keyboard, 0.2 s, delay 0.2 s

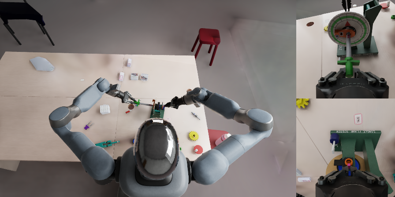R 138 1102 607, -70 71 13, -19 0 -98, 6. L -82 1130 649, 71 70 -4, -19 14 -97, 18. Camera 1247, 1 85 52, 100 -1 0

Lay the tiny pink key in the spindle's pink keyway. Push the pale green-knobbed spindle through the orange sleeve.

R> x6 L> d3 x18
